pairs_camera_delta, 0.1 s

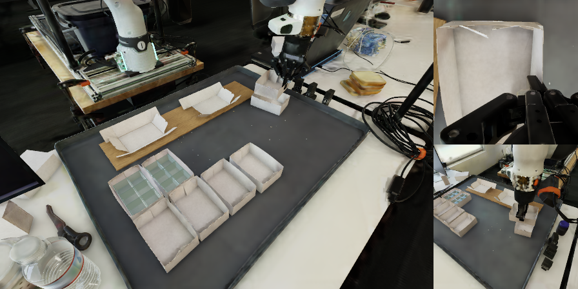R 233 -204 720, -2 70 72, 83 41 -38, 2. Camera 469, 1 -70 -72

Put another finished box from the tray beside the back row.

position x=-5 y=+39 z=-43 rotation rx=+0.5 ry=-13.9 rz=-14.9 grip=-2
